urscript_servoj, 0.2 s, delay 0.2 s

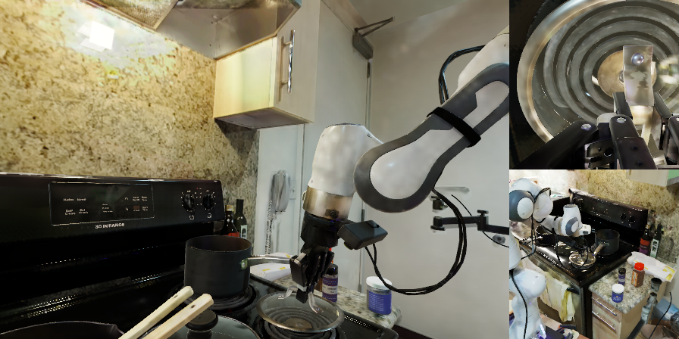R joints 6 -12 -6 -147 -6 146 23, 486 -2 131, 19 -4 -98, 27 96 1, 18. Camera 343 525 360, 46 -89 3, -89 -46 5
servoj([0.1061, -0.2091, -0.1006, -2.5575, -0.1132, 2.5538, 0.4032])
rq_move(202)

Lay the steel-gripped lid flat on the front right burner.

servoj([0.0939, -0.1591, -0.1071, -2.5501, -0.1327, 2.5976, 0.4026])
rq_move(255)
